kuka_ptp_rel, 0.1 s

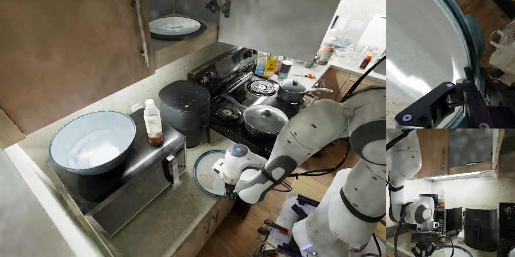R joints 4 2 5 -159 0 162 -31, 379 63 21, 0 1 -100, -65 76 1, 14. Camera 235 532 930, 43 -57 -70, -80 -60 0

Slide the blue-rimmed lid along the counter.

PTP_REL {A1 0.00, A2 0.01, A3 -0.02, A4 -0.17, A5 0.00, A6 0.27, A7 0.17}
GRIP(3.5)
